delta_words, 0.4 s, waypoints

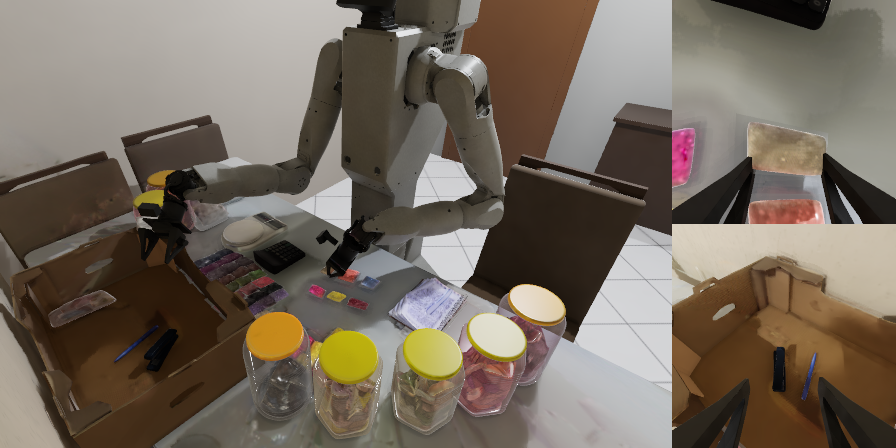R -449 590 714, -13 50 -85, -99 0 16, 58. L -7 809 920, -41 88 23, 46 -2 89, 56. Camera 828, 0 57 83, 100 0 0

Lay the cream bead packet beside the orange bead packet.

R right 0 open 1 L near 1 tipaway 0 open 16
